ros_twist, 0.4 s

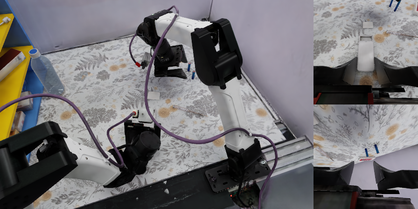R 408 -275 78, 6 -39 -92, 90 -38 22, 66. L 225 -69 23, 86 -38 -36, -40 -92 0, 54. Camera -137 3 702, 55 -17 -82, -31 -95 0

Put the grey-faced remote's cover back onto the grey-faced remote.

right_twist: {linear: {x: -0.005, y: 0.050, z: -0.011}, angular: {x: 0.17, y: -0.20, z: -0.65}}
right_gripper: {position: 0.066}
left_twist: {linear: {x: 0.000, y: 0.000, z: 0.000}, angular: {x: 0.00, y: 0.00, z: 0.00}}
left_gripper: {position: 0.040}
